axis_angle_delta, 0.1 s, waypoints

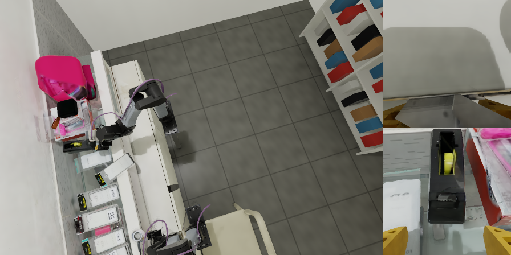R 396 -268 284, 84 -10 -53, -11 -99 1, 65. L 278 311 158, 70 -7 -71, -7 -100 3, 44. Camera -32 80 1418, -7 -23 -97, -96 29 0

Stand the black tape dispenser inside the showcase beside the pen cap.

right position: 3.9 -0.5 0.1; rotation: 0.04 -1.00 -0.05 4.2; gripper: 6.5
left position: 0.2 0.5 0.4; rotation: 0.61 -0.17 0.77 2.5; gripper: 4.1
